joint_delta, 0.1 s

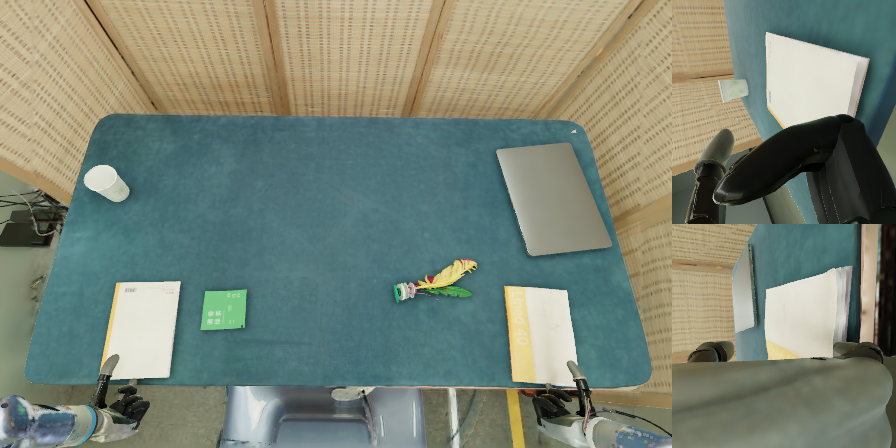R joints 45 -54 -38 -96 -104 25 228, 213 -472 59, 86 -31 -41, -43 2 -90, 89, tips -14 74 132, -27 153 144, -33 74 91, -46 79 77, -59 77 63. L joints -51 -55 26 -111 18 2 -138, 198 407 62, 88 26 -41, -42 -3 -91, 90, tips 8 82 126, 15 162 132, 34 86 85, 42 90 61, 55 91 48. Camera 222 -6 854, 36 0 -93, 3 -100 1

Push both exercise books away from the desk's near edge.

R521492488514484508530507t500500500i500500500 L487498496516493480495506t500500500i500500500
